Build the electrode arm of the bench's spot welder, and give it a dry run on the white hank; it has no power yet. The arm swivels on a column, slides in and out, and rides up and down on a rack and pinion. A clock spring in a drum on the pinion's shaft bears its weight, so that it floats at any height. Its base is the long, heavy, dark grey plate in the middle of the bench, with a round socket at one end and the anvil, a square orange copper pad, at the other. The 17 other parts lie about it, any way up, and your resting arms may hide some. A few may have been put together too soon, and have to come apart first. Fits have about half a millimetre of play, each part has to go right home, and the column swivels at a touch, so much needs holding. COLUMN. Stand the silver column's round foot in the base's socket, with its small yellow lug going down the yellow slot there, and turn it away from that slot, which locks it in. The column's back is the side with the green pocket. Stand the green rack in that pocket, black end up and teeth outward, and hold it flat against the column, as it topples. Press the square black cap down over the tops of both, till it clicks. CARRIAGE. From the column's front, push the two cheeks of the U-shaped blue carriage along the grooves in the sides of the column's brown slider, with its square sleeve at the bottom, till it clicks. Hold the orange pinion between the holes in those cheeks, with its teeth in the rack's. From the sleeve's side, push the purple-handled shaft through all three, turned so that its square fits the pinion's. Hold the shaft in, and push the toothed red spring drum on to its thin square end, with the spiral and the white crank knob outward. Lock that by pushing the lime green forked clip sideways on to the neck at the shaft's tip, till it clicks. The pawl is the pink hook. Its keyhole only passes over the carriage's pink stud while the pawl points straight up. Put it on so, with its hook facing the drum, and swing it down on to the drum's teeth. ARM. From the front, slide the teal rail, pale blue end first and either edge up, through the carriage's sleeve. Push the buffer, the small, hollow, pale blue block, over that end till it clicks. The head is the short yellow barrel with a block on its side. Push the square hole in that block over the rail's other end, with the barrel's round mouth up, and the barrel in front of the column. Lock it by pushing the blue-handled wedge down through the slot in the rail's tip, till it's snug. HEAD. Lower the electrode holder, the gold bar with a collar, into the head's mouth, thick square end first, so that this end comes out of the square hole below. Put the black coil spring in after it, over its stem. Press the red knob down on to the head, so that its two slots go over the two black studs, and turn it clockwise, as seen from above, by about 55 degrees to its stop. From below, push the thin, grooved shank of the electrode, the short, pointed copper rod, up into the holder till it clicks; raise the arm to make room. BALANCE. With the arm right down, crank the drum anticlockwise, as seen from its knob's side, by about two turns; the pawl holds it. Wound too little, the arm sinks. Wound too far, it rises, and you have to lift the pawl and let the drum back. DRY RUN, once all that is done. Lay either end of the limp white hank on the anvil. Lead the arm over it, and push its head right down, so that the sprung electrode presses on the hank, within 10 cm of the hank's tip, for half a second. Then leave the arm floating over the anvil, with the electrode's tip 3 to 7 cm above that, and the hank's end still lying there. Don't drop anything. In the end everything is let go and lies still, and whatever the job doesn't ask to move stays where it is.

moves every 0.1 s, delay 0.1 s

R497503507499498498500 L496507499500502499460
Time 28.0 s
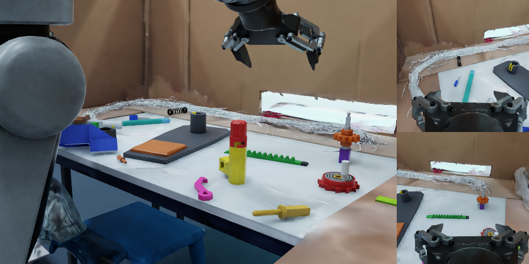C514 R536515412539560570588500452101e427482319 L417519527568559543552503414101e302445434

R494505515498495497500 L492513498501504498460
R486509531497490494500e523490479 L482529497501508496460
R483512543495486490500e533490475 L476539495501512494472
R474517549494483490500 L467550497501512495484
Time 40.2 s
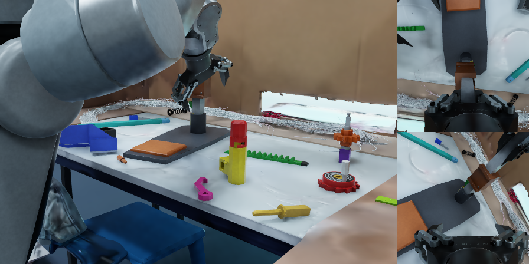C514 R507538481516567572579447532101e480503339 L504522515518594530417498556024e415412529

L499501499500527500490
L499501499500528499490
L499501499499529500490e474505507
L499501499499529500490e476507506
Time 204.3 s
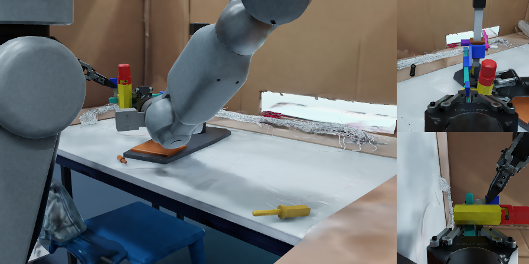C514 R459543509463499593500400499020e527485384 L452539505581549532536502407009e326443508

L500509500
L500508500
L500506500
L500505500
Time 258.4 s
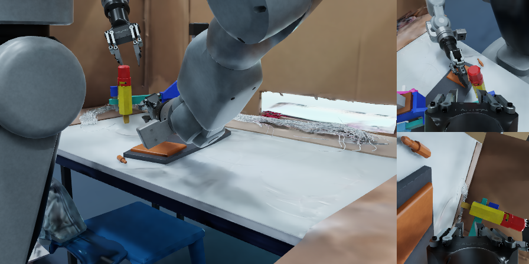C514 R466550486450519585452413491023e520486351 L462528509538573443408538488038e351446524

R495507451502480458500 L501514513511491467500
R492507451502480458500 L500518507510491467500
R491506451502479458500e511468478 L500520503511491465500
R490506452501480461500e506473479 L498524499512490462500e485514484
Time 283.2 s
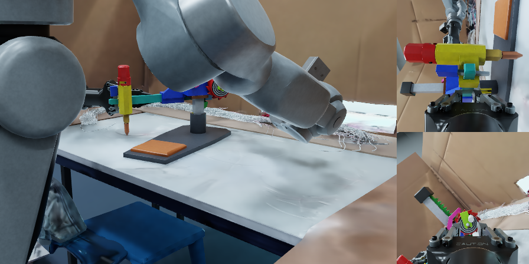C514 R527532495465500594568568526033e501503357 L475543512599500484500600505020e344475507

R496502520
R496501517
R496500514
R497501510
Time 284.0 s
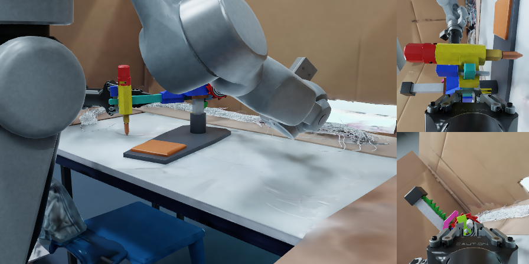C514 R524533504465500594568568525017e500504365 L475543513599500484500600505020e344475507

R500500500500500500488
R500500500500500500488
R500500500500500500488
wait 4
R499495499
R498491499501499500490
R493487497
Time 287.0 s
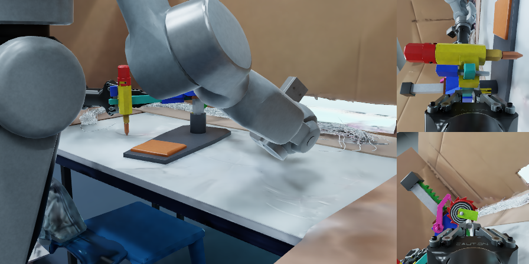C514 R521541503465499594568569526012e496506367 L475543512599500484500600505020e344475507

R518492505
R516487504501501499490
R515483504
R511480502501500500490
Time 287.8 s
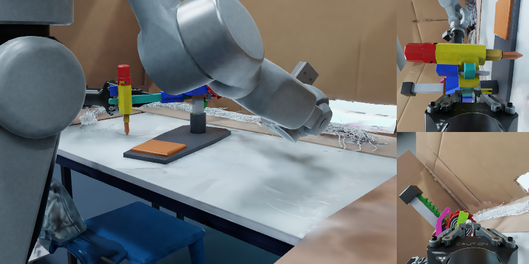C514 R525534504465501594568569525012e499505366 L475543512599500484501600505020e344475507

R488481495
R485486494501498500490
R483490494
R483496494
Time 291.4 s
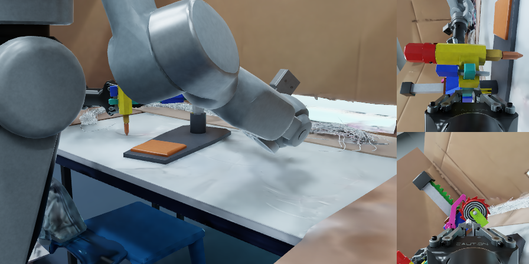C514 R514537501464498593568568528012e492507362 L475543512599500484500600505020e344475507

R501510500
R501509500
R501509500
R501509500
R501509500
R501509500
R501509500
R501509500
R501509500
R501509500
R501509500
R500504500
R498500499
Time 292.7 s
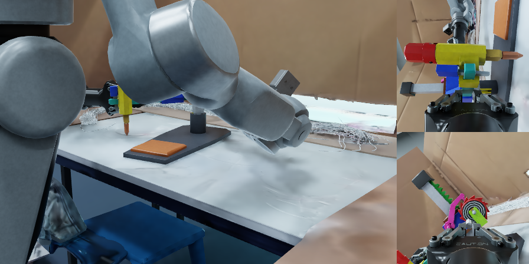C514 R515537501465498593568568527012e492507362 L475543512599500484500600505020e344475507

R498497499
R499496500
hold
hold
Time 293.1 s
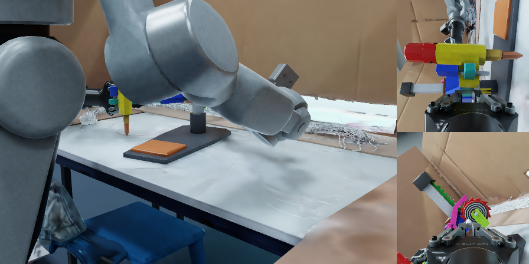C514 R514535501465500594569568525012e492507360 L475543513599501484500600505020e344475507

hold
hold
R500500500500500500514 L500499500500500500514
R500500500500500500512 L500499500500500500513
R500500500500500500510 L500499500500500500511
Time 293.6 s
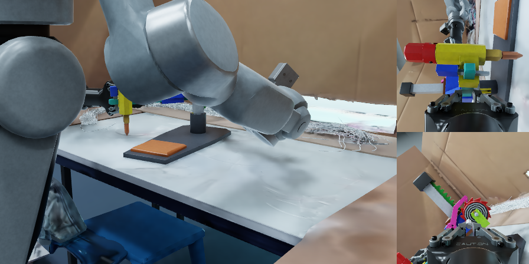C514 R514535501465500594569568525021e492507360 L475543512599501484500600505029e344475507

hold
hold
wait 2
R502501496 L497500503
R503501492 L493500506
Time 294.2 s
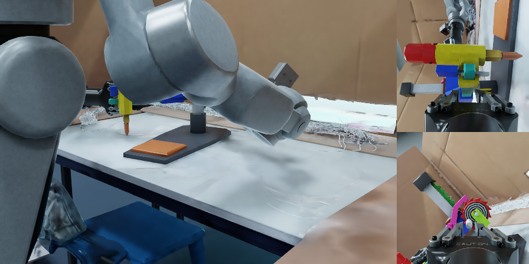C514 R514535500465500594569568525024e492507359 L475543512599501484500600505032e344475507

R505499481499499499500 L487500515
R507497472498499497500 L483499522
R507492460495498492526 L486496522498502503540
R503487452492496488526 L491492518495504505540
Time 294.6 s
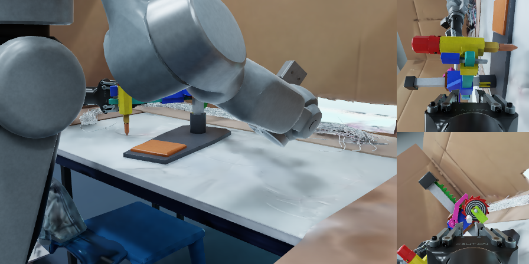C514 R517534489464506593572566524032e494502349 L469542518598502482498600503043e342471509

R500483448490494484517 L492490505491509512532
R495481449489493482500 L490491491488514519513
R480487467488492481500 L485487501492514525500
R468494485488492481500 L481489514497514531500
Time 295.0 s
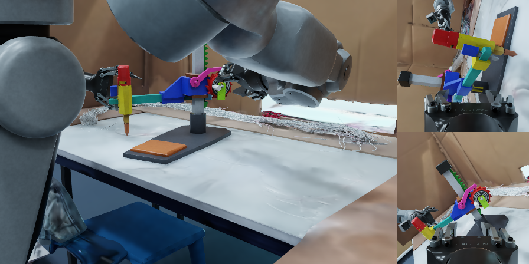C514 R517530471461528588583552521049e499492332 L465541519592521467475597491074e341461513

R451499507489492482500 L478488527502509534500
R443505520488492482500 L469497528504507543500e545389543
R436504527489491482500 L457500537507502551500e534394528
R439502529490492482500 L447500544509498558500e530402518
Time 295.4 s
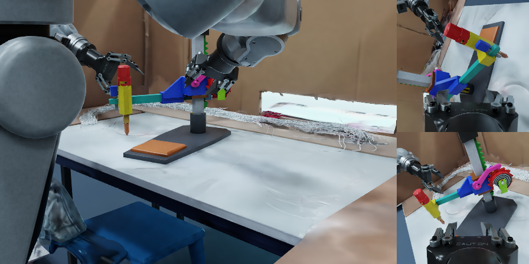C514 R496533475465558573593529521049e507486333 L463540524574553458441580497074e348437524

R438502529490492482500e586461553 L441500546510491561500e527415510
R440507523488490481500e601442586 L440500539510487560500e534431508
R442512522486490479500e591436620 L441500532507483555500e538448507
R442516520485490476500e568437646 L447499527506482548500e543464508
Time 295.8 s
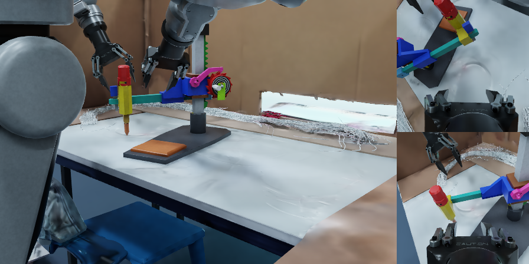C514 R476533486470570565595517525049e526479353 L448544538537589472407536494074e357418529

R456516514487491477500e542446632 L453503529504488530500e525486505
R472514508490492480500e519457604 L460509534503494514500
R492505506496496490500 L456515539502495506500
R501501504 L460515538
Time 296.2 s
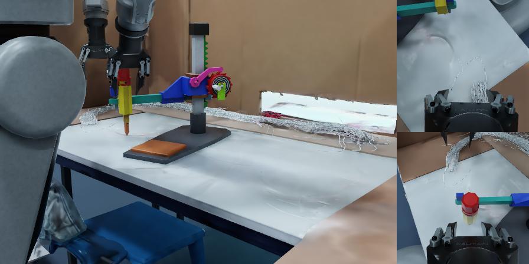C514 R459537492483584551594499533049e540462393 L426547552503598480402499480074e365412530

R502501501e505482511 L469512531e487516499
Re507476514 L480507522e490514499
R502499502 L494502511
R502499501 L499500505
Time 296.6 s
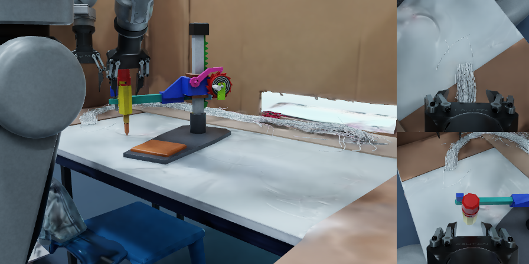C514 R459537492484585551594498533049e541458398 L417551561503598480402499478074e361416530

hold
hold
hold
hold
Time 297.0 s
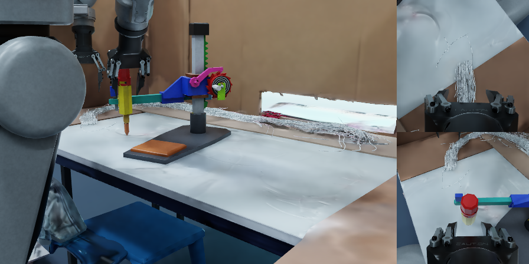C514 R460537492484585551594498533049e541457398 L417551561503598480402499478074e361416530

hold
hold
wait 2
R498508505 L500508498
R496517510501499500500 L501517496500498500500
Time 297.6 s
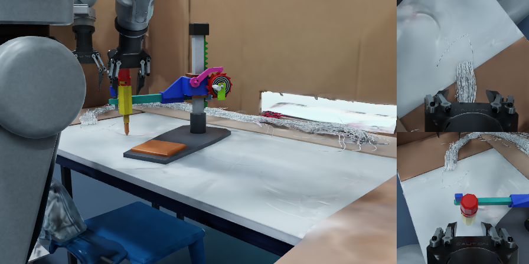C514 R459538492484585551594498533049e541457399 L417551561504598480402499478074e362417530

R497522512e495496520 L502524495500496500500
R498522511e496492524 L503526495500496500500
R501515509 L503525495
R501510505 L503524496500498500500e505517502
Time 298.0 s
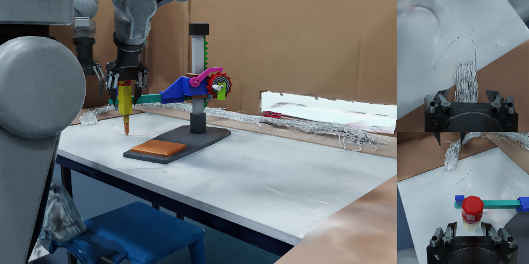C514 R457545497483584551594498534049e540456406 L418561559504598480403499475074e365421532

R501505503e500487513 L502520497e503516502
R500502501e501482515 L501517497
R503500501 L501512499
R502500500 L501508500
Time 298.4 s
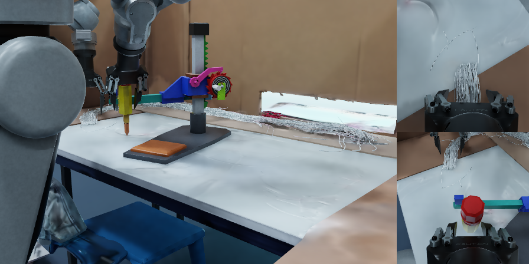C514 R457547498483584551594498534049e539452410 L419569557504598480404499473074e367426532

R501500500500500500460 L500503502500500500460
R501500500500500500460e500493505 L500501501500500500460
R501500500500500500462e500493505 L501500500500500500460
R500501499500500499470 L501500500500500500460
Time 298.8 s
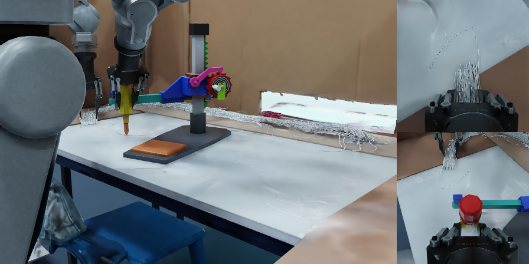C514 R458547498483584551594498534030e539451411 L419570557504598480404499474041e368427533

R500500500500500500470 L501500500500499499464
R500500500500500500470 L500500500500499499466
L500500500500500500466
L500501499500500500466
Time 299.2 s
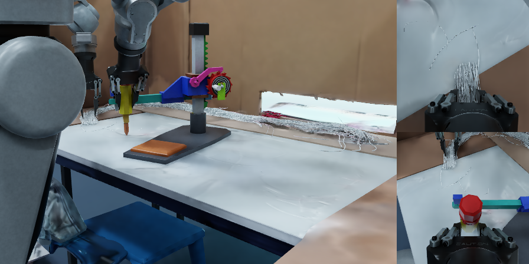C514 R458547498483584551594498534030e539450411 L419570557505598480404499473035e368427533

R501498497500498500490 L502497497
R503495494500496500490 L503494495
R505490488500493500490 L507488490
R507486485500490500490e510466493 L509483486
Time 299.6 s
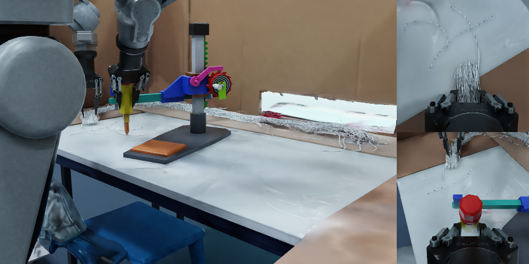C514 R459545495480584550592498539030e541445409 L420568555505598480404499473035e367425532

R510484483500488500490e511460491 L511480483499499500490
R512483482501487499490 L512479482
R514486482501487499490 L514482479e488496496
R515489481500486499490 L517485476499499499490e489499497
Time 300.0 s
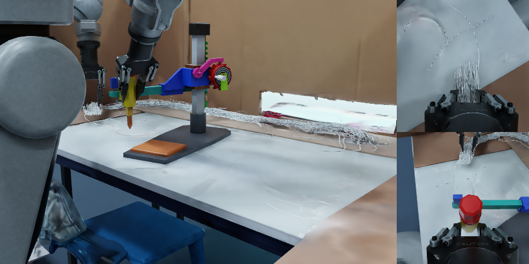C514 R462539487471584545583498556030e545433403 L425560549504598480404498471035e364421531

R517493481500486500490 L521491471
R519496482501485500490 L524495467499499499490
R522498483501485499490e503477486 L527498463499499499490
R523498484500486499490 L527499462499498499490
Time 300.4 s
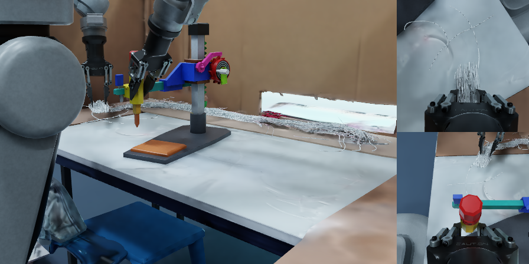C514 R468537480462584539570498572030e547424397 L432558538506598479405499469035e363422531

R524497486500485500490 L527500461e508509503
R525497487500485500490 L526500462499499500490e509512503
R527497489501486499490 L527499462
R527497490501485499490e501495490 L527499462499499499490
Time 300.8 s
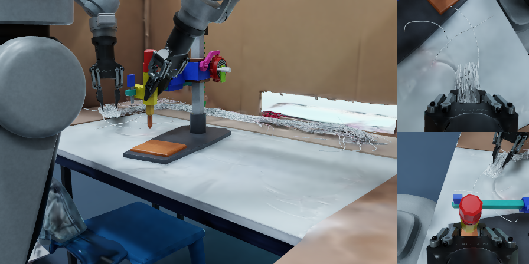C514 R476536473454584529551498586030e548417393 L443558524506598479406499466035e368424533

R528498492500485499490e501498493 L527500462
R527498494500486500490 L526500462499499499490
R528498495501485500490 L527499462499499499490e517515502
R530498496501485499490 L526500463499499500490e518517502
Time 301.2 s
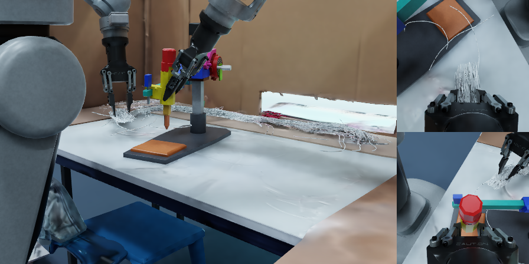C514 R488536468448584516528498596030e548415392 L455558507508597478407499463035e377428534

R530497498501485499490 L526500463499499499490
R529497500501485499490 L528499463499498499490
R530498502500485499490 L526500462
R530498503500485500490e499509512 L527499463499499499490
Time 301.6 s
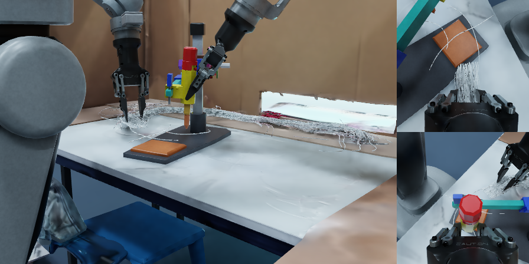C514 R497535466446584506508498600030e547415395 L465558494508597478408499460035e386433534

R529498505501485500490e499512512 L526500464
R528498506501485500490 L525500464499499499490
R527498508501486499490 L522502470
R526498509501487499490 L518505476499499500490
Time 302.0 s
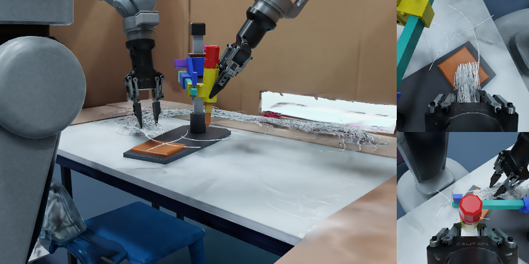C514 R508534467446584493484498599030e546418401 L475559479509597477409499459035e397439533

R519499508501490500490e498514510 L512509486
R513499507501494500490e499514505 L508511493
R506500505 L505512497e513499498
R502499504 L504512497501499499490e515496498
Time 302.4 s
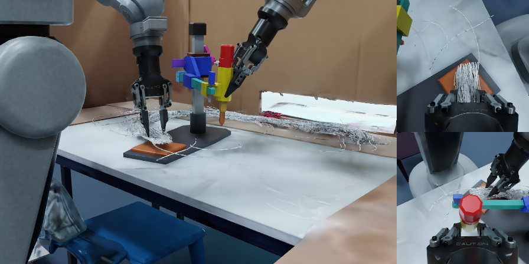C514 R515533468448584486472498596030e545422405 L479562473509597476409498458035e403443532

R500499504 L503509499
R499499504 L501506500
R499499504 L502503501
R500499504 Le505496500
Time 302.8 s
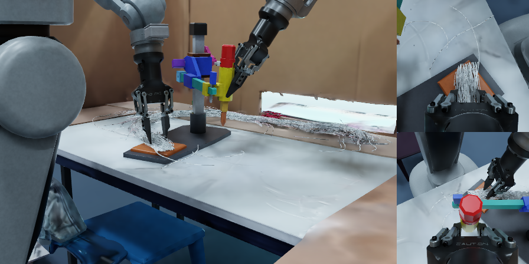C514 R515533468448584486471498596030e545422405 L480565472510597477410499457035e407442531

R500499503 Le505495500
R499499503
R499499503
R499499503
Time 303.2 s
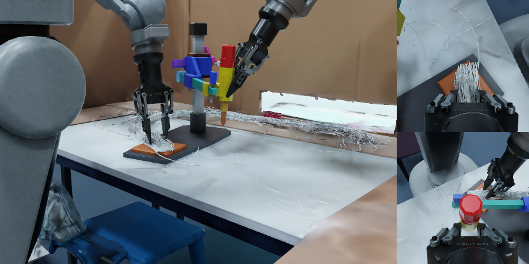C514 R515533468448584486471498596030e545422405 L480566472510597477410499457035e408441531

R499499502
R500499502
R500499502
R499499502
R499499502
R500499502
R500499502
R499499502 L500500500500500500528
R499499502 L500500500500500500528
R500499502 L500500500500500500524
R500499502 L500499499499500500508
R499499502
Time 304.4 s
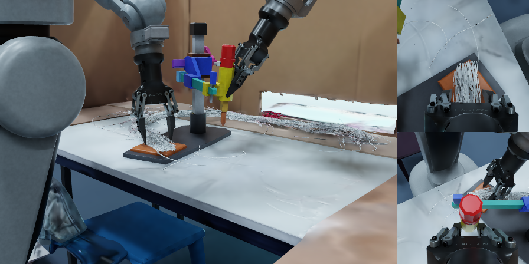C514 R515533469448584486471498596030e545422405 L480566473511597477410500457061e408441531

R499499502
R500499502
R500499502
R499499502 L500494499
R499499502 L500489500
R500499502 L498480503
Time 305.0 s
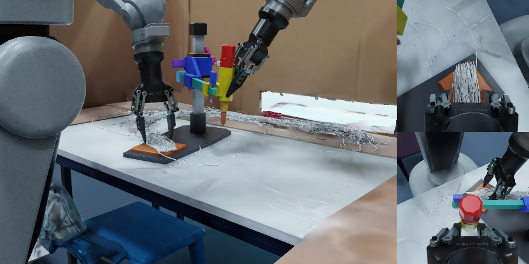C514 R515533469448584486471498596030e545422405 L480564473510597476410499457061e407439531

R500499502 L494474506e497471504
R499499502 L489471514501501500500e490464505
R499499502 L483473521
R500499502 L476477528500502501500
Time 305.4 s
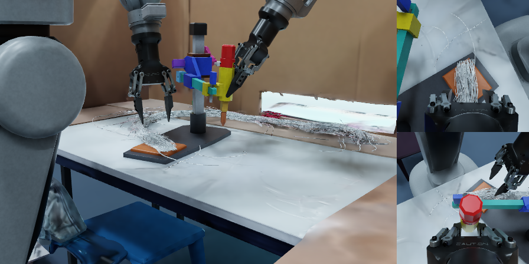C514 R515533469448584486471498596030e545422405 L478554478510597477409500457061e403429533

R500499502 L474481533500503501500
R500499502 L472483536
R499499502 L472483535501502500500
R499499502 L475485531
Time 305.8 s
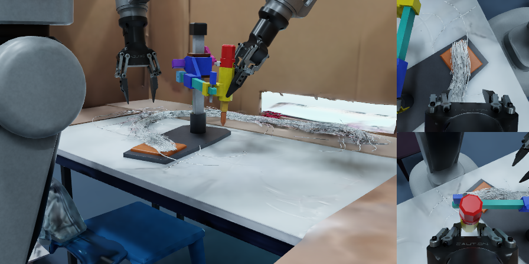C514 R515533469448584486471498596030e545422405 L466544494509597477408499461061e388419534

R500499502 L478487527501502500500
R500499502 L485491519
R499499502 L490495512
R500499502 L495498505
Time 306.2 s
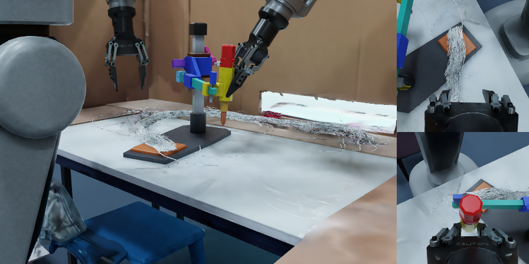C514 R515533469448584486471498596030e545422405 L460540501509597478407500462061e379414533

R500499502 L497500502
R499499502
R499499502
R500499502
R500499502
R500499502
R500499502
R499499502
R499499502
R500499502
R500499502
R499499502
R496499501500502500490
R493499501500504500490
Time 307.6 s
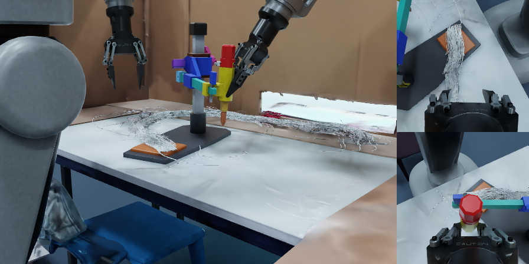C514 R515533469448584486472498596030e545422405 L459540502509597478407500463061e377414533

R487499499501508500490
R482499498501511501490
R479498498501512501490
R477497498500513500490e506501475
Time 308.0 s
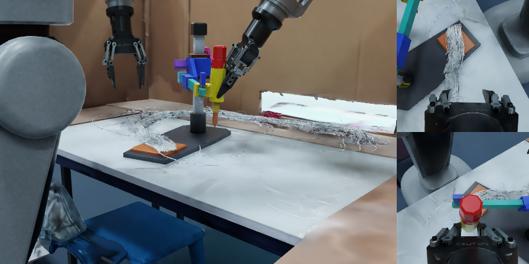C514 R510534468447584493483498599030e546421400 L459540502509597478407500463061e377414533

R476497499500513500490e505503475
R475497499501512501490
R476498499501512501490
R476498500500513501490
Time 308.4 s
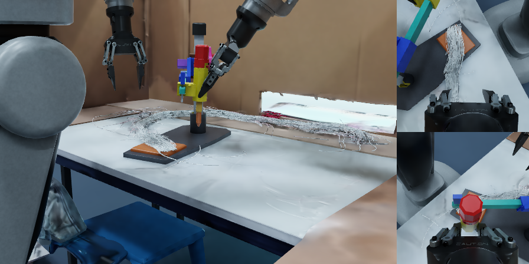C514 R501533467447585503503498600030e548421391 L459540502509597478407500463061e377414533

R476498501500513501490
R477498502501512500490
R478498503500512500490
R478497504500512500490
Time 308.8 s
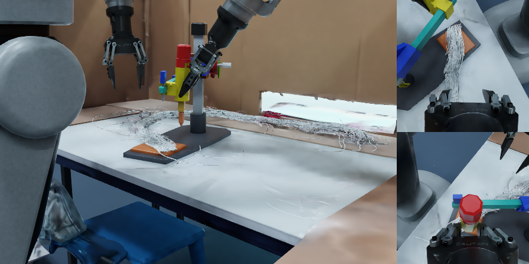C514 R491533469448584515525498597030e549422385 L459540502509597478407500463061e377414533

R479498505501512500490e501510488
R479499505501512500490e501513488
R483504504500509501490
R488509503500506501490
